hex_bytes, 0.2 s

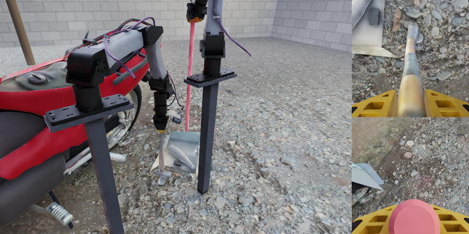R 90 74 1237, -24 67 71, 95 1 31, 23. L -67 539 884, 4 100 -5, -10 -5 -99, 22. Camera 853, 0 47 88, 100 0 0

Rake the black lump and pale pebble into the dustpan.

800800800800800800FFF7BA9158297828077D3FFF
